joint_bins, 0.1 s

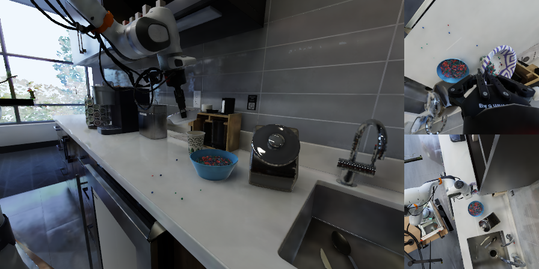R joints -32 -14 24 -133 3 135 43, 535 -73 360, 25 -10 -96, 77 62 13, 12. Camera -8 -443 433, 86 45 -23, 47 -88 3

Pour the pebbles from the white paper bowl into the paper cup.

126 131 127 131 125 127 127 1
